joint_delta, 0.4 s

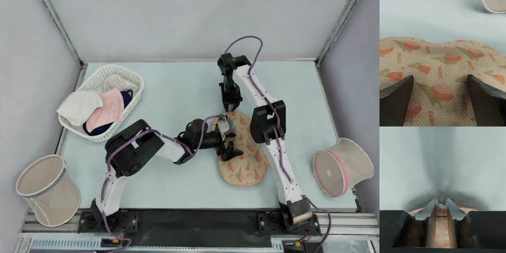R joints 20 156 150 -81 1 16, 460 -132 29, 7 1 -100, 6 -100 -1, 14. L joints -50 122 56 53 27 0, 282 -145 69, 21 -96 -20, -97 -24 10, 78. Camera -174 1 963, 51 3 -86, 2 -100 -2

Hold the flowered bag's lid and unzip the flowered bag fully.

R546508502532485386499 L498510490466499505501
